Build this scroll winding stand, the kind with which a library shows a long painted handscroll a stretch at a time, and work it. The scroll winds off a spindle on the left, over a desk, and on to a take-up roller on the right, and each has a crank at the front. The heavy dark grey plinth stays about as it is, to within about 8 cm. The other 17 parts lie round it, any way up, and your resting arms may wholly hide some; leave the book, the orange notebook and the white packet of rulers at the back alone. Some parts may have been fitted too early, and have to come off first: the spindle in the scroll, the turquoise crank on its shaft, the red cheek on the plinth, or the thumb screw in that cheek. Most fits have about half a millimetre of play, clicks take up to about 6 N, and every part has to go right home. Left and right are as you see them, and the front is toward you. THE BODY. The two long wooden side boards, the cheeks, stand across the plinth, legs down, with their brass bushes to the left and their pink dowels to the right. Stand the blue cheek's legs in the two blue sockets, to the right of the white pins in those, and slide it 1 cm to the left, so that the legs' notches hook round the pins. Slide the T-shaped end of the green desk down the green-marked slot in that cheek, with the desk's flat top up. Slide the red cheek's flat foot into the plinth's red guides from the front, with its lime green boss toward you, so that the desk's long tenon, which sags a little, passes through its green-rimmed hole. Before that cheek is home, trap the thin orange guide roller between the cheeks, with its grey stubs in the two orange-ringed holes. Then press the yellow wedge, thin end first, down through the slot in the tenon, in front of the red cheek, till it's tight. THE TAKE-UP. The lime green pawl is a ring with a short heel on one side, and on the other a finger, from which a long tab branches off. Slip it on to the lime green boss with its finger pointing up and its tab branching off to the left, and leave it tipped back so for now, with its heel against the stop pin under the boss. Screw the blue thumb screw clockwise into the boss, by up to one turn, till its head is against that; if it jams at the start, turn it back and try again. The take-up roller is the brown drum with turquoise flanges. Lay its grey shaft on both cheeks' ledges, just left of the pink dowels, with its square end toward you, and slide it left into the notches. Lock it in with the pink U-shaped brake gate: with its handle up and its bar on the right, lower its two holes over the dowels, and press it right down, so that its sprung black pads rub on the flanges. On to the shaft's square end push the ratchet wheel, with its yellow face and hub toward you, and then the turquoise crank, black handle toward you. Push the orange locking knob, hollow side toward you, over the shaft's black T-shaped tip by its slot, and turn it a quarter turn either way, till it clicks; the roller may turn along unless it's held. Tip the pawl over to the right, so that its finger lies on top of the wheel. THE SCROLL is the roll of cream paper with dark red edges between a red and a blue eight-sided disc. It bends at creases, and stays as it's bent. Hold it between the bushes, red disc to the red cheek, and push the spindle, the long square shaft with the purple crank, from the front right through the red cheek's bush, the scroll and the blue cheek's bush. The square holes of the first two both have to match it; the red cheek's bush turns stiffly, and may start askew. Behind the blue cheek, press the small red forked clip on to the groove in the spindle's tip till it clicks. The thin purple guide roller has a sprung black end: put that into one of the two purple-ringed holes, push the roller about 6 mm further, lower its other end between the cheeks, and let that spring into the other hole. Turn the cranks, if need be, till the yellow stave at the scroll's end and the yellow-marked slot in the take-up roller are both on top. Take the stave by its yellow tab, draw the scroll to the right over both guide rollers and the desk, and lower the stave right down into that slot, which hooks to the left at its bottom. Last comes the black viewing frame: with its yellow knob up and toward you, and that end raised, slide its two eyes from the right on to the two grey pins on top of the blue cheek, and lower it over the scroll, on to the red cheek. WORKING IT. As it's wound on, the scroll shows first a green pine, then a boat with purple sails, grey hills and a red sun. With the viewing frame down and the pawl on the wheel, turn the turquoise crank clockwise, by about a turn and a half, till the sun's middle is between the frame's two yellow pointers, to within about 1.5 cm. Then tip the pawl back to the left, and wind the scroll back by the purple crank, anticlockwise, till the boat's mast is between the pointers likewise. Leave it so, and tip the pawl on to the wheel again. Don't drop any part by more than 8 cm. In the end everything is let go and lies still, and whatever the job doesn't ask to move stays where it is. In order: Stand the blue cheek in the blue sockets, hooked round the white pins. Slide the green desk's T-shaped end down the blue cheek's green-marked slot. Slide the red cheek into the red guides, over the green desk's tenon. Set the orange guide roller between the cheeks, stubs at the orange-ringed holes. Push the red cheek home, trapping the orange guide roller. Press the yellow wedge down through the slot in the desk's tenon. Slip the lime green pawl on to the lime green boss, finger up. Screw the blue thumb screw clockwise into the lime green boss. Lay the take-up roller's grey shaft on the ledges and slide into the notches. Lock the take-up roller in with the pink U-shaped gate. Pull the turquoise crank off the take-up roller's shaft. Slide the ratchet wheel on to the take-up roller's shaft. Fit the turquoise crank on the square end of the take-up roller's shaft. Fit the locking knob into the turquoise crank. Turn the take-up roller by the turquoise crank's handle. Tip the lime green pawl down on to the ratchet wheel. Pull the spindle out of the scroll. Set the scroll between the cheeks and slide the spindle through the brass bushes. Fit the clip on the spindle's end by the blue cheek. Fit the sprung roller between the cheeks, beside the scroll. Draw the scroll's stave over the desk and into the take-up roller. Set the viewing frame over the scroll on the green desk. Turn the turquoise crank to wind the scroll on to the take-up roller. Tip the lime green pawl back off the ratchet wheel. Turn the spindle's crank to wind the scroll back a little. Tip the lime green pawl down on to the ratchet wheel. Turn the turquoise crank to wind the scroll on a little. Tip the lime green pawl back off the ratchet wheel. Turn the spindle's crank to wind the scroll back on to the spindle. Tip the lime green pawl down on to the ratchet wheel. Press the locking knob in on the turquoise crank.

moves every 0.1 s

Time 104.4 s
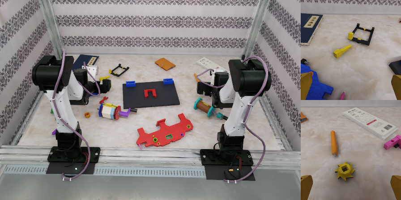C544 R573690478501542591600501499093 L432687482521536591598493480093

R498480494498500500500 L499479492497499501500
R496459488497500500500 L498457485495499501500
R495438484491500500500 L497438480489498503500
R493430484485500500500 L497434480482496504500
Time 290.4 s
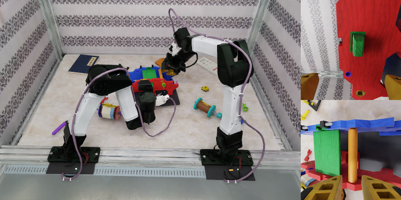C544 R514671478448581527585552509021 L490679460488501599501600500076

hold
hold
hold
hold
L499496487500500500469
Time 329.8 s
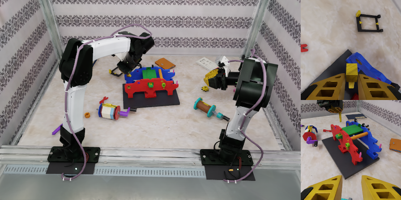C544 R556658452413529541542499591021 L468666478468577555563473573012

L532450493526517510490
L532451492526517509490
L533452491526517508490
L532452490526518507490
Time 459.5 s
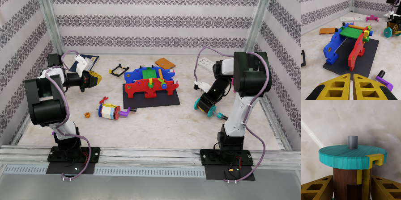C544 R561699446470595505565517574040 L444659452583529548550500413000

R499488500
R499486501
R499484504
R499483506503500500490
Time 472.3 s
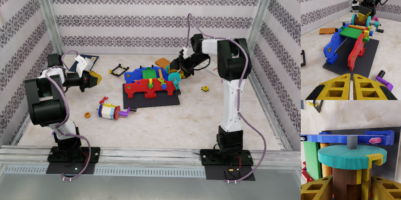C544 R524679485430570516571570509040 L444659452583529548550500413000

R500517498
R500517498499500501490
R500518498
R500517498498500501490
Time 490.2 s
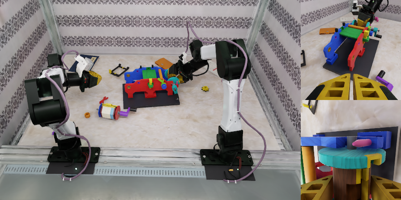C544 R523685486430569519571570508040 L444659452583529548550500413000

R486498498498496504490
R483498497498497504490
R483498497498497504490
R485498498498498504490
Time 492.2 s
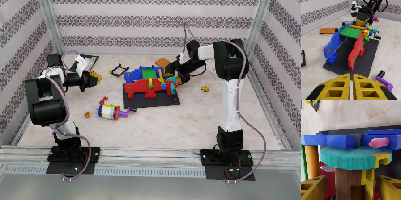C544 R519685485428567517569572508058 L444659452583529548550500413000

R510500505501503497500
R521489495499501498500
R529477485498497499500
R528475488499498499500
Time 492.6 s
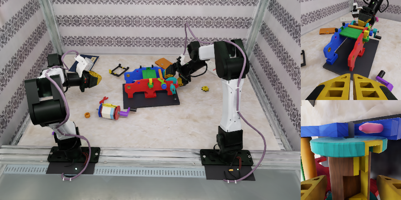C544 R522686482428568512569572504058 L444659452583529548550500413000

R524472496504499499500
R517473501507500498500
R515475505508501498500
R515475508509502498500
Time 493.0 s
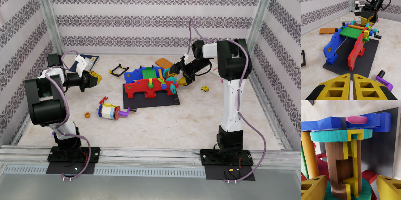C544 R525684481428568511569572503058 L444659452583529548550500413000

R514475509509502498500
R514475509509502498500
R513477508509502498500
R512478507509501498500
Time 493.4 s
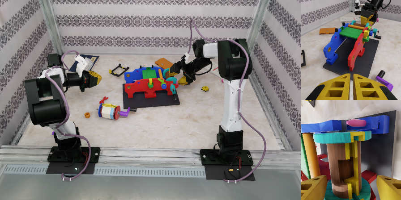C544 R525683481428568512569572503058 L444659452583529548550500413000

R512478506508501498500
R512479506508501498500
R511479506508501498500
R509481506508501498500
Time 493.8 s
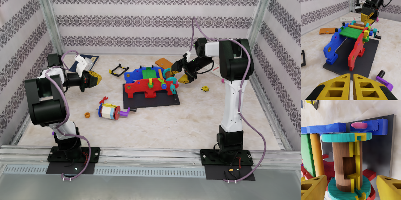C544 R527680482428568515569572505058 L444659452583529548550500413000

R506488505506500497500
R504498502502500497500
R503505501
R503507500
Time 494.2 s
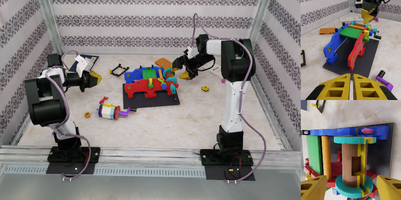C544 R528676483429568518570571508058 L444659452583529548550500413000

R502506500
R501505500
R500504500
R500504500
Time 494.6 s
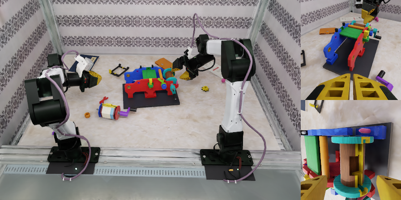C544 R528677483430569518571570508058 L444659452583529548550500413000

R499503500
R499503500
R500503500
R499503500
R499503500
R499503500
R500503500
R500503500
R500502500
hold
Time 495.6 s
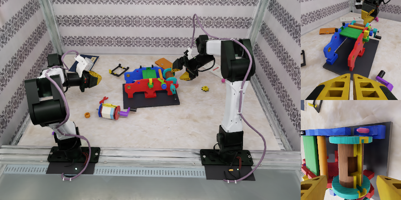C544 R528678483430569518571570507058 L444659452583529548550500413000

hold
hold
R515498501503499496474
R530496502506497491474
R538494502508496488486
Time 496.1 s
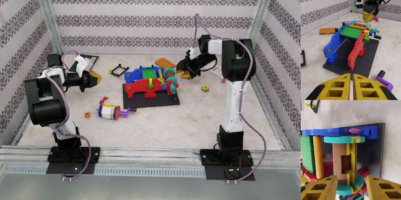C544 R533678484432571519573568508033 L444659452583529548550500413000

R543492502510495486500
R543493499510493484500
R540492498510492485500
R542491498511492484500
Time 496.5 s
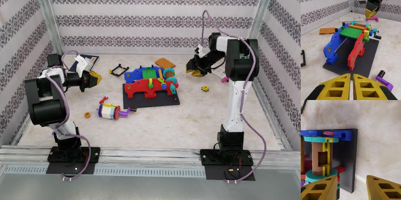C544 R547678486441577523581557516033 L444659452583529548550500413000

R543490498512491483500
R541490497511492484500
R542489499512492483500
R544488499513492483500
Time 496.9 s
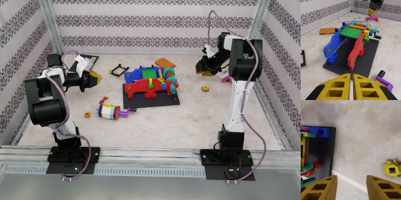C544 R560679487451583526587544524033 L444659452583529548550500413000

R541487500513492484500
R543487500513492483500
R543488500514491482500
R540488501513491483500
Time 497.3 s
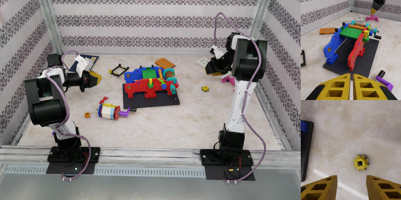C544 R573680487461587531590530531033 L444659452583529548550500413000

R542490501514491483500
R544494502514492482500
R542495503514492482500
R543498503514492482500
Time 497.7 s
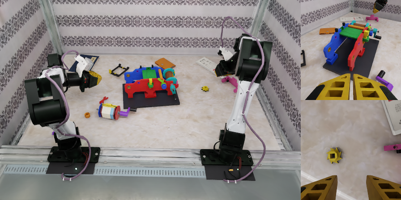C544 R586682487471589536591515538033 L444659452583529548550500413000

R542498505514492482500
R540498505514492482500
R529495505512493486500
R524495505511494487500
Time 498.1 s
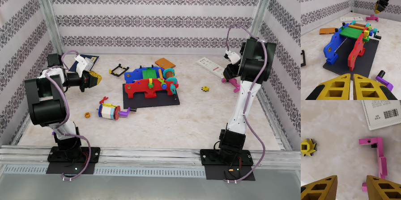C544 R597685488479588542590501543033 L444659452583529548550500413000

R521494505510494488500
R521495504509495489500
R520494503509496490500
R517495503508497491500
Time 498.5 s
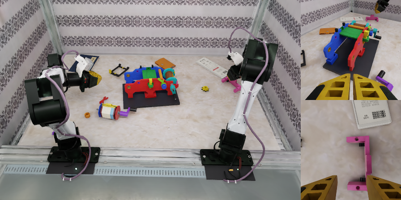C544 R603686489484587546589492546033 L444659452583529548550500413000

R514496502507497492500
R513495503506497492500
R512495503506498493500
R512496502505498493500
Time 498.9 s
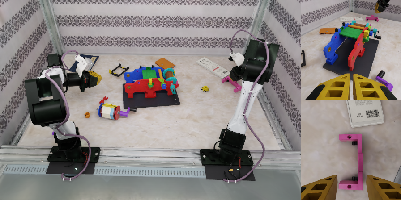C544 R606686490486586549587487547033 L444659452583529548550500413000

R511497501505498494500
R508497500504499495500
R505497500503499496500
R503497500503499496500
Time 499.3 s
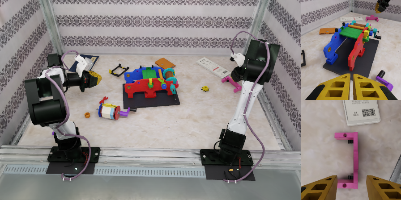C544 R607686490488586550587485547033 L444659452583529548550500413000

R503496500503499497500
R503496500503499497500
R502495500502500497500
R502494501502500497500
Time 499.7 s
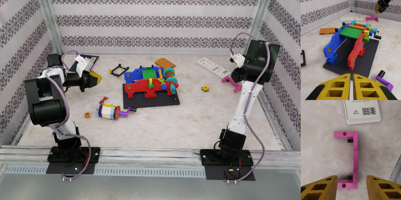C544 R608687490489586550586483548033 L444659452583529548550500413000

R501493501
R500493501
R499494501
R499497500
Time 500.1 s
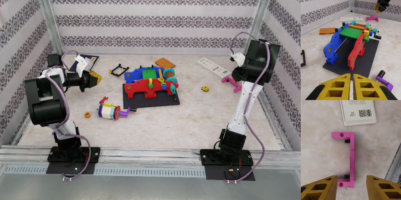C544 R609685490490585552586481547033 L444659452583529548550500413000

hold
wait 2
R501507509502501500500
R502512517503502499500
R503513517503502499500
